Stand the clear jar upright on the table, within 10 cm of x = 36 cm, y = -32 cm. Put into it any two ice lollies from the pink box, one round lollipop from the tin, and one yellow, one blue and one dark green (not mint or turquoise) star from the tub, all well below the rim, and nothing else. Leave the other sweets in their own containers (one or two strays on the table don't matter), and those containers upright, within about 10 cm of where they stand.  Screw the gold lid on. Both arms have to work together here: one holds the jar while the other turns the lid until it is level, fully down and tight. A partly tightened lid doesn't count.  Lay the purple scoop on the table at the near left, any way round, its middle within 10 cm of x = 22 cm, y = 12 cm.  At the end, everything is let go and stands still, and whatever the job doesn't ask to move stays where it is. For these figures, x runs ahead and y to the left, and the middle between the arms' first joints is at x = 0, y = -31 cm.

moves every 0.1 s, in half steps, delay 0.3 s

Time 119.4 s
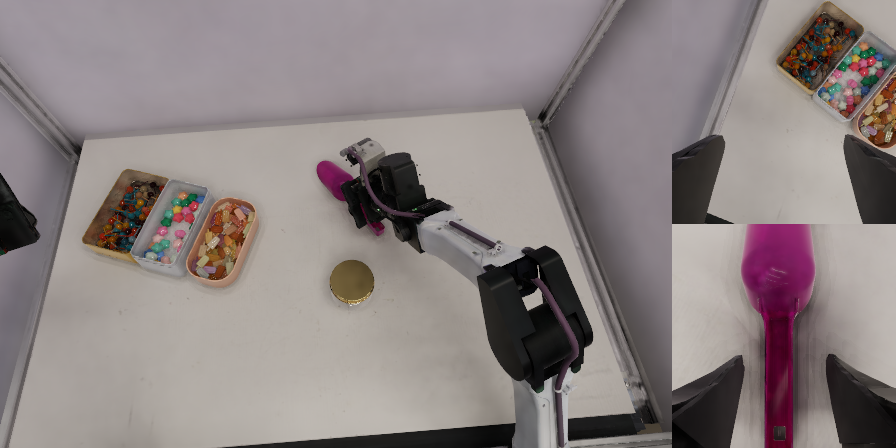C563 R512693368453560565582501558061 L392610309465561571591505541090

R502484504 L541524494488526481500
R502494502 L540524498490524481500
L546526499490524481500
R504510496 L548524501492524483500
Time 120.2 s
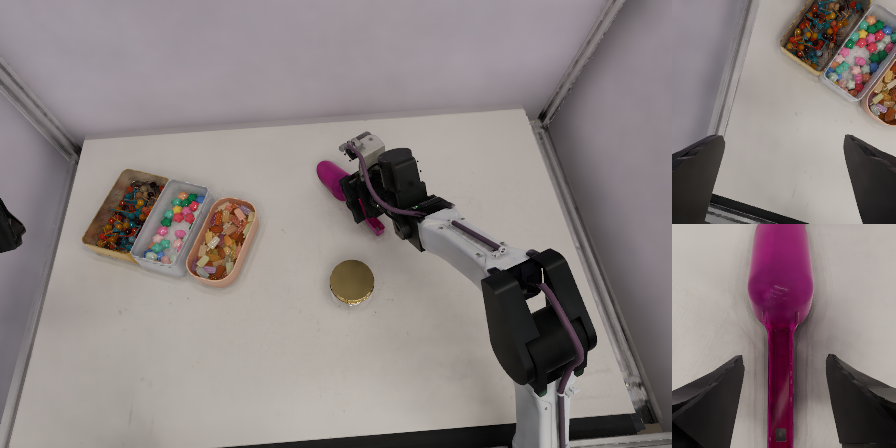C563 R511689369452558566581500558061 L391611307471568567594506534090

R502506500 L532506505499514490500
R502504500 L524502504501510492500
R502504500 L516498506502508496500
R502504500 L506498505
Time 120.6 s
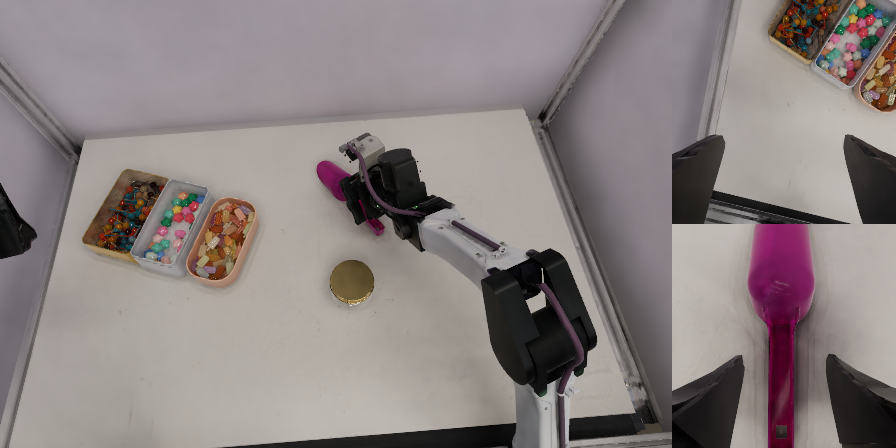C563 R512690369453559566581500558061 L394614306477572566595503530090

L500496502
L496496502
L496496502
L496498502
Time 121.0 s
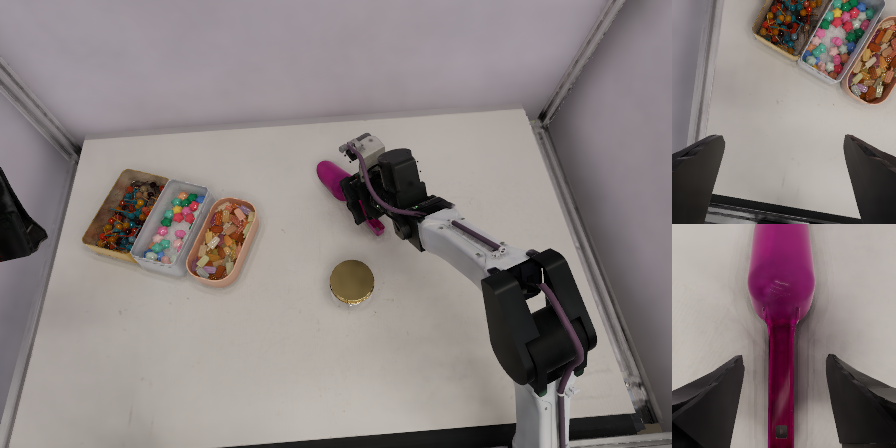C563 R512690369453559566581500558061 L396614307482573567597500526090

L498498502
L496498502
L496498502
L496498502
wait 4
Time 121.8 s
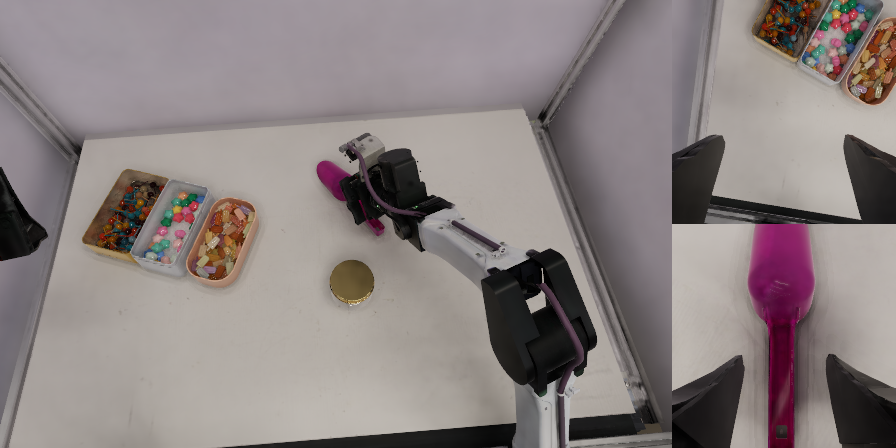C563 R512690369453559566581500558061 L396614307483572567597500525090

hold
R503520492
R504536484500502500500
R506550483500502500493
R504560484500502500493
R499552494502502500490
